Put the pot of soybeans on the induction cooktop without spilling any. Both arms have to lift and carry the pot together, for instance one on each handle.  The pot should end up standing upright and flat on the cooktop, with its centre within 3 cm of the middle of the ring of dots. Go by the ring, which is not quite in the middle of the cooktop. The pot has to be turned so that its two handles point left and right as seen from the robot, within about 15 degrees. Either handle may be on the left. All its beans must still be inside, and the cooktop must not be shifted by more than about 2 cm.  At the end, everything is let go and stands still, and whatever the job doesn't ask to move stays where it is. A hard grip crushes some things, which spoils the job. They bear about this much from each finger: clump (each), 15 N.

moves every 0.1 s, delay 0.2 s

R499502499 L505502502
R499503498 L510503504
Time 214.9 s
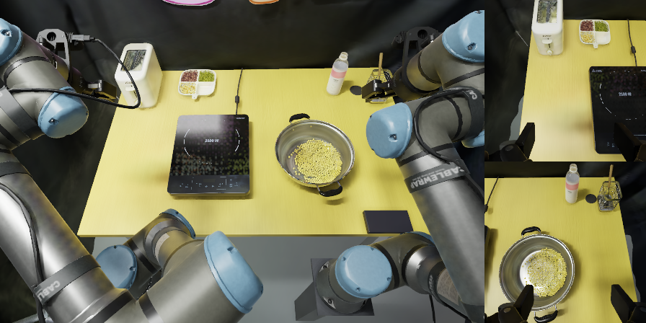C558 R587639382503588547600498497087 L404636385500587549600500499087

R497508496 L525509509
R496511495500502500500 L534512512500502500500
R493516492499504501500 L551519518499505500500
R493519491499507501500 L559521522499507501500
R492522489499509501500 L569524525498509501500
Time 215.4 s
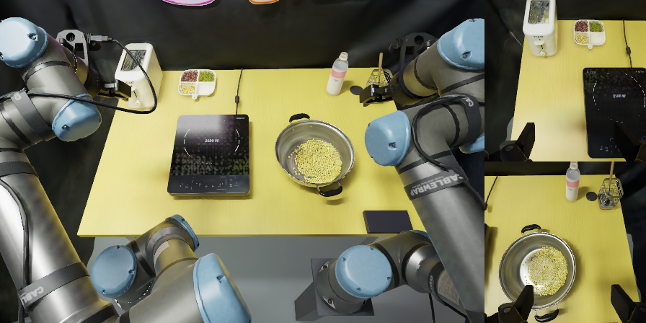C558 R585644380504588547600499494087 L418641390502587549600501495087

R492523489499512501500 L569524524498511502500
R491523488498514502500 L570525524497514502500
R492523488498515502500 L569526524497515502500
R492523488498517502500 L569526525497517502500
R492524489498518502500 L569525525497519502500
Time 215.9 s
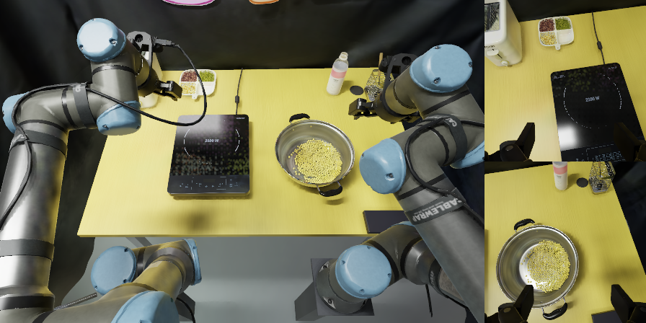C558 R581654374511590543597501474087 L449652402509589545597503475087

R492525489497520503500 L570525525497521503500
R492525488497521503500 L570526525497521503500
R492526488497522503460 L569527524497522503460
R492526488497523503460 L568528524497523503460
R492528489497523503460 L569529524496524503460
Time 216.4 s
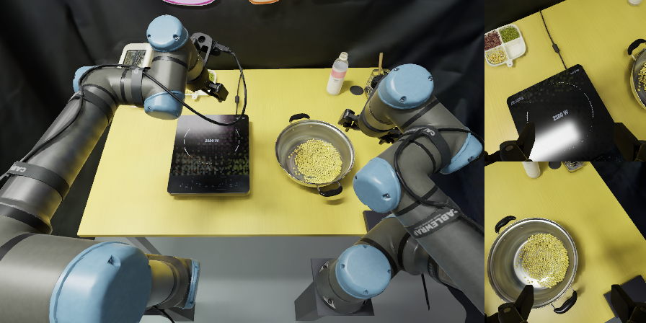C558 R578664370518592535585503448086 L477663413517591537586504449087

R492528489496524503460 L569530524496524503460
R491530488496524503474 L568531524496524503472
R492531488496525503483 L567532523496525503483
R491534488497524503500 L566534523496524503500
R492535489497523503500 L566536522496524503500
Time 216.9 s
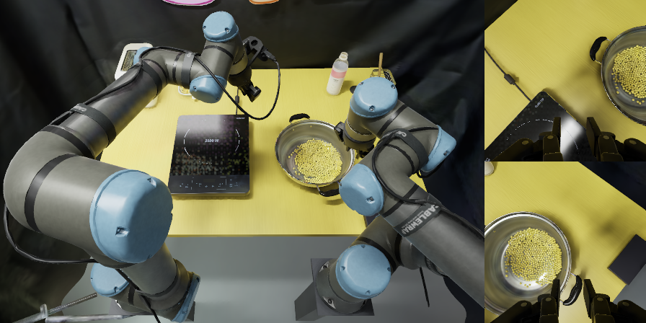C558 R574677364525594522559503420029 L508676424524594523560504420029

R491537489497522503500 L564539522496523503500
R492539489497521503500 L563541521497522503500
R492543490497518502500 L559545520497518503500
R493546491498514502500 L556548518498514502500
R494544493499508501500 L543546515498508501500
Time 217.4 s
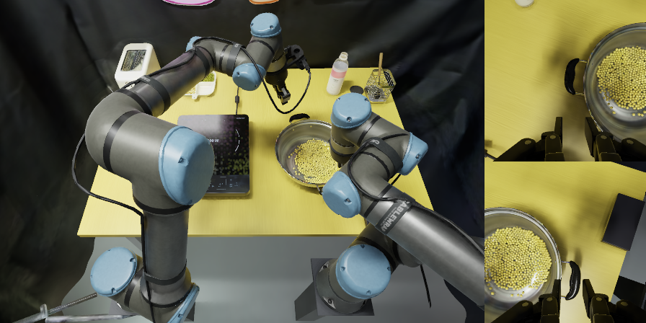C558 R571694359525596509529501404028 L537694434526596509529501404029

R496540494499504501500 L533542511499504500500
R497529497 L519530507
R499521498 L512522504
R500510499 L504510501
R500504499 L502505501
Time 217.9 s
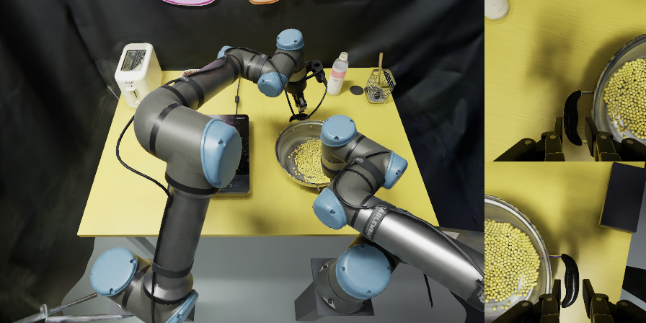C558 R569710357525597505522500402028 L550710439525597505522500402029

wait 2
R501503500 L500504500
R501506499 L499506500
R502513499 L499513501
R502517499500499499500 L499518501
R501519499 L499521501
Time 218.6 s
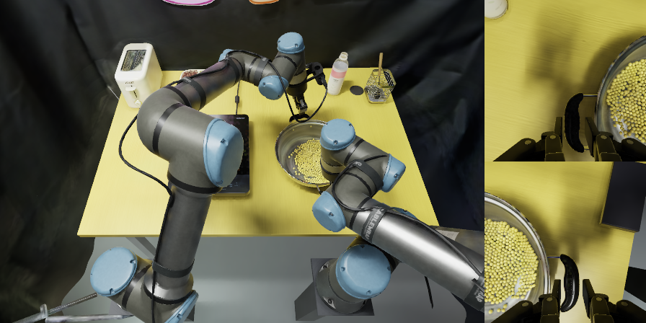C558 R569713357525597505522500402028 L550713439525597506522500402029

R501518500 L499520500
R500516500 L499518500
R500515500 L500516500
R500512500 L500513500
R500510500 L500511500
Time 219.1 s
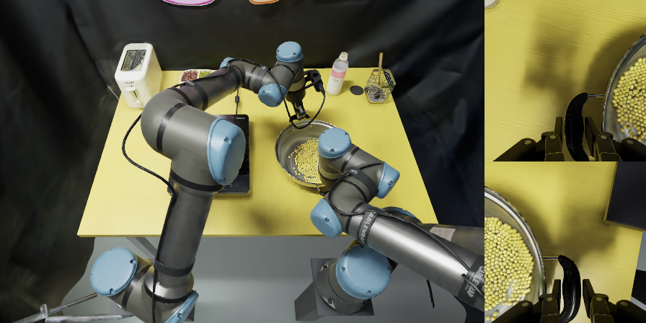C558 R570721357525597505522500403028 L550721440525597506522500402029

R501505500500500500471 L499507500500499500471
R501503500500500500471 L500504499500499500471
R501500500500500500473 L500502499500499500472
R500501500500500500476 L499501500500500501476
R500497499500500500476 L499498500500500501476
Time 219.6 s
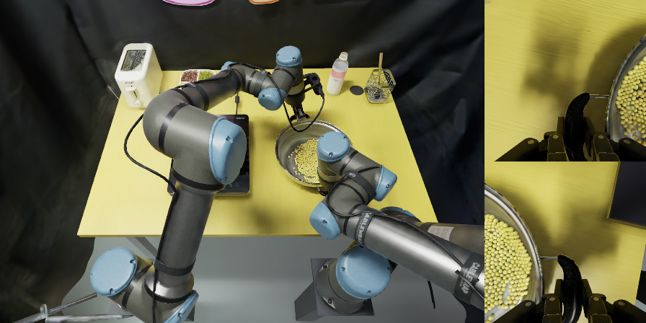C558 R570723357525597506522500403024 L551723440526596506522500403024

R500494500500500500476 L499494500500500501476
R500485500 L500486500
R500480501 L499478501
R500481500 L500479501
R500486501 L500484501
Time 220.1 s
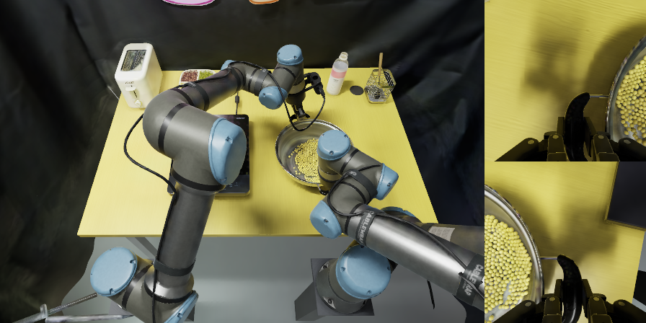C558 R570719356526597505523500403024 L550720439525597505522500403024

R500493501 L500491501
R499497501 L500494502
L500497501
L500497501
L500498501
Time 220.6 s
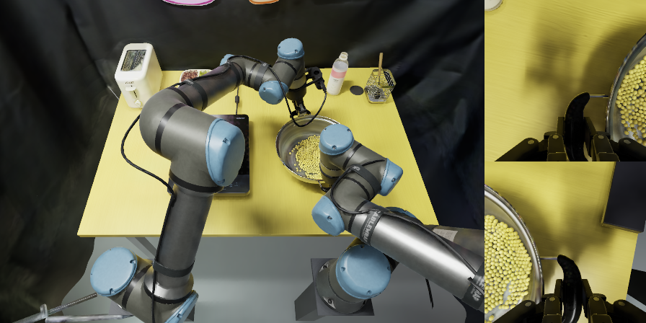C558 R570716357525597506522500403024 L550716439525597506522500403024

L500498501
L500498501
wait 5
R501496500 L500496500
R500491500 L499492500
R499481501500499500490 L493482500500499500490
R497475502500497500490 L488475501500497500490
R493471507500493500490 L471472501500493500490
R489473510500489500490 L458474502499489500490
R484477516500485500490 L439479501500485500490
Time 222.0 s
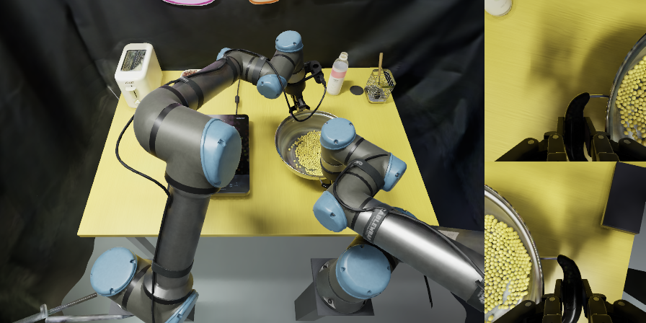C558 R569708358525597507526500403024 L547708440525597507526500403024

R481481519500483500490 L432483500500482500490
R478486522500481500490 L424489498500480500490
R477489525500480500490 L424491497499480500490
R475492527500479500490 L422494495499480500490
R474494529500479500490 L423496494500480501490
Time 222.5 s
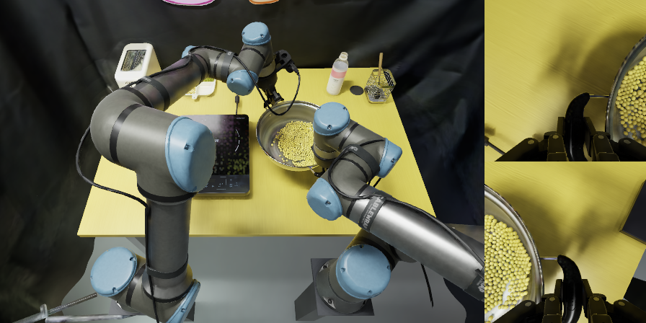C558 R560700366522597513551500414024 L516699439523596513551500414024

R472495531500479500490 L423498491500479501490
R471496534500479500490 L423499490500478501490
R468497536500479500490 L423500488500478500490
R467499538500478500490 L424501486499478500490
R463500540500477500490 L424502483499478500490
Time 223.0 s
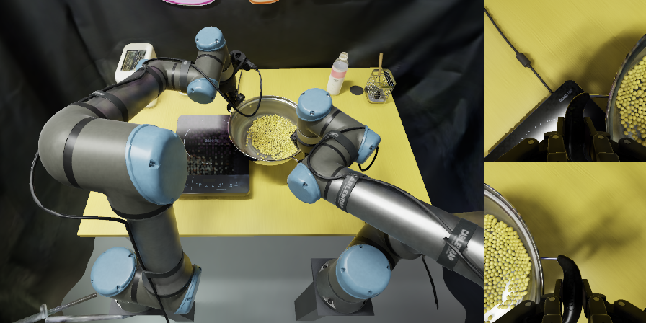C558 R547698380517597520576500435024 L482697435517597520576500435024

R461500542500477500490 L425503482499477500490
R457502544500477500490 L426504480500476500490
R454503546500477500490 L427505479500476500490
R454505545500478500490 L434507479500477500490
R456505542500479500490 L441509480499479500490
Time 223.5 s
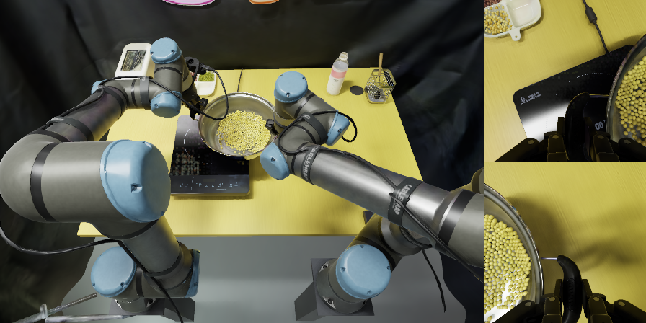C558 R528699399509597524594499467024 L448698427508597525594500467024

R463507535500483501490 L454510483499483500490
R467508529500485501490 L462511485499486500490
R476510521500490501490 L474513489500490500490
R480511518501492500490 L479515491500492500490
R487513511501495500490 L487517494500495500490
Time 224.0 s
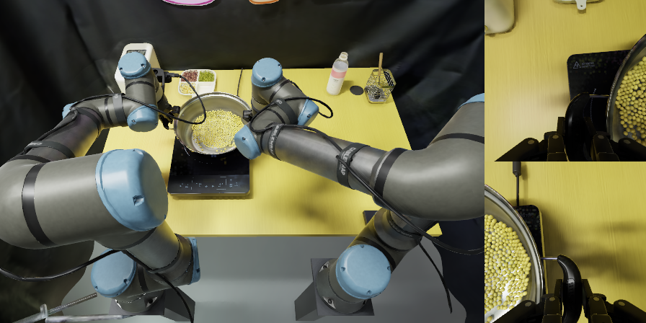C558 R511703414502597525600500494024 L426702419501596526600501494024

R491514508500497500490 L492517495499497499490
R496513504 L497517497
R498512502 L499515497
R499508501 L501512498
R500506501 L501510498
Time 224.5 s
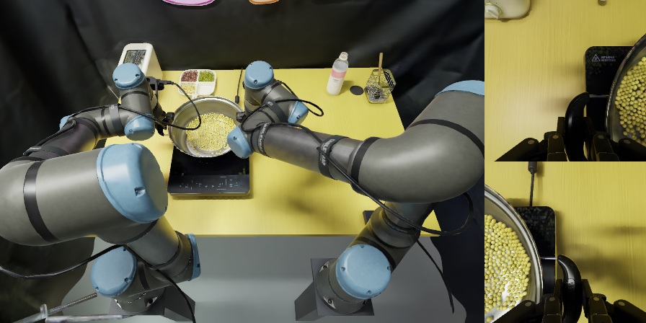C558 R508708417501597525600499498024 L422707418501596527600500498024

R500503501501500500514 L501508498499500500514
R500502501 L501506498
L501505498
R500500500500500500496 L501504498499500500496
R497499499499499501490 L504504498499501499490
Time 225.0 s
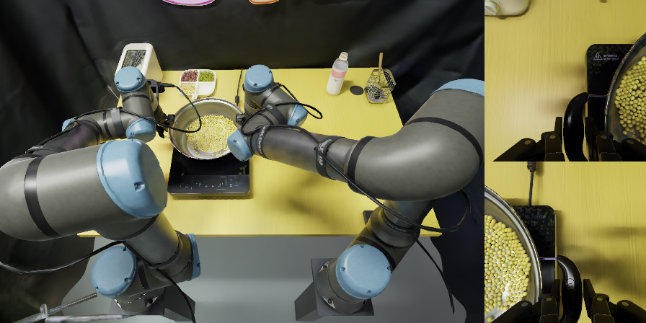C558 R509710417502596526600499497037 L422709418500596527600501499037

R497499500500499501491 L504504498499501499491
L502504498
L501503499
hold
hold
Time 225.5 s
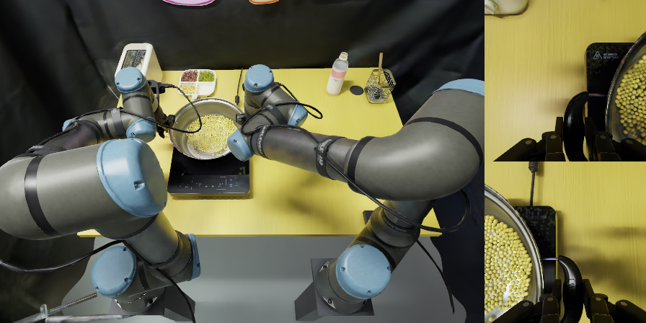C558 R508710417501596526600500498027 L423710418501597526600500498028

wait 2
R500496500 L500495500
R500491500 L500490500
R500477500 L500476500
R500467500 L500467501
R503453497500500500540 L496453498501500500540
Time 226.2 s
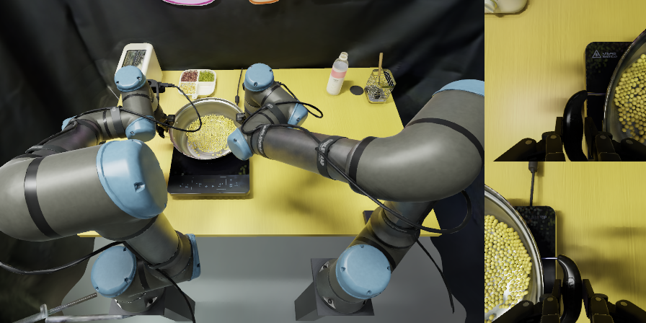C558 R508707417501597526600500498027 L423707417501597525600500498028

R506448494500500500540 L493447495501500500540
R509450490500500500540 L488449491501500500540
R511459488500500501540 L487458489500500500540
R510474489500500500534 L488473491500500500535
R507482493500500500521 L492481493500499501523
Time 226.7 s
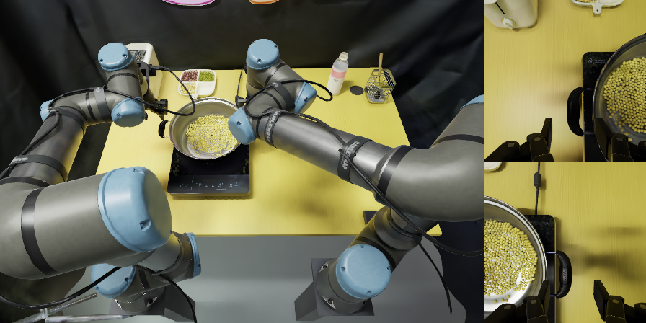C558 R511687413501597526600499498066 L420687414501597525600500498064

R503493497500500500509 L496492497501499501512
R501496499 L498495499
hold
hold
hold
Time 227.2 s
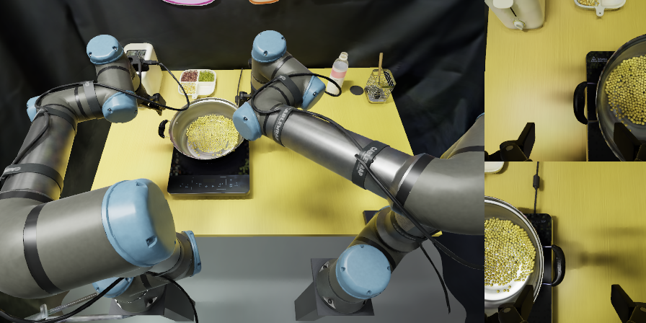C558 R513683411501597526600500499087 L418683413500597526600500498087

hold
hold
hold
hold
hold
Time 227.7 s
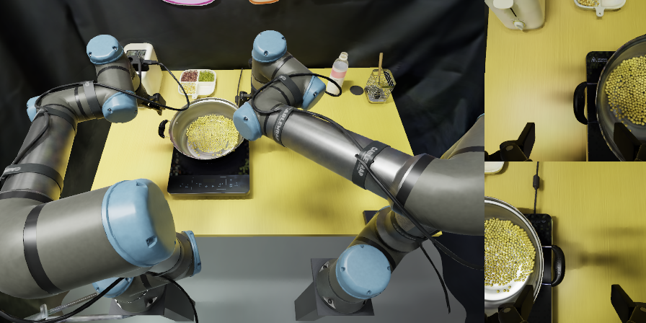C558 R513683412500597526600500498087 L418683413500597526600500498087

hold
hold
hold
hold
hold
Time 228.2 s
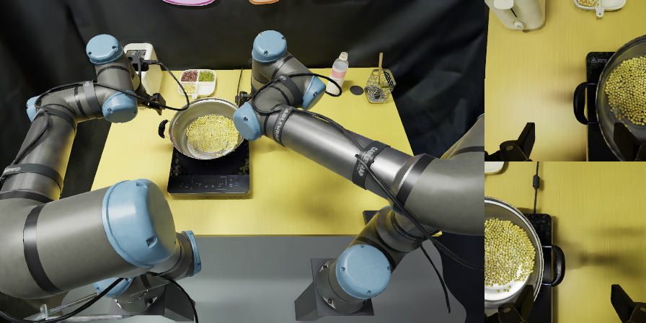C558 R513683412500597526600500498087 L418682413500597526600500498087

hold
hold
hold
hold
hold
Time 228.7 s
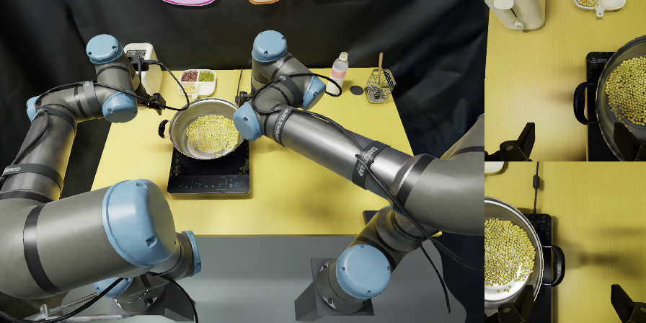C558 R513683412500597526600500498087 L418682413500597526600500498087

done
